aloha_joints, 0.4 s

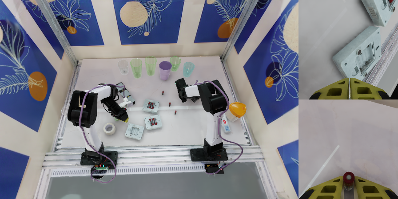R joints 17 119 62 -16 58 70, 406 -331 26, 40 -76 -51, -88 -47 1, 9. L joints -12 106 61 -68 37 35, 201 160 60, -42 -52 -75, -47 -59 66, 0. Camera -203 24 971, 52 -1 -86, -3 -100 -1
[-0.203, 1.843, 1.066, -1.181, 0.638, 0.618, 0.00, 0.298, 2.072, 1.079, -0.271, 1.012, 1.220, 0.10]

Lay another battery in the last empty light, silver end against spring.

[-0.203, 1.843, 1.066, -1.181, 0.637, 0.618, 0.00, 0.328, 1.906, 1.111, -0.492, 0.905, 1.196, 0.00]
